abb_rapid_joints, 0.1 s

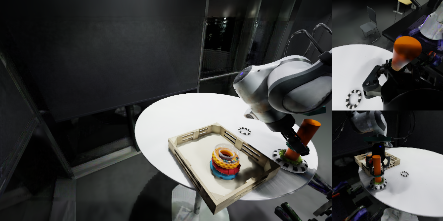R joints 6 18 4 -132 -26 108 -12, 361 -26 91, -49 -50 -71, -68 73 -4, 64. Camera 285 553 445, 77 -42 -48, -50 -87 -4
MoveAbsJ [6.5,18.3,4.4,-132.3,-26.3,108.0,-11.9], vmax, fine, tool0;
g_MoveTo 64.3;

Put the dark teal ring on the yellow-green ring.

MoveAbsJ [6.5,22.7,3.8,-131.3,-27.5,111.0,-9.8], vmax, fine, tool0;
g_MoveTo 24.6;
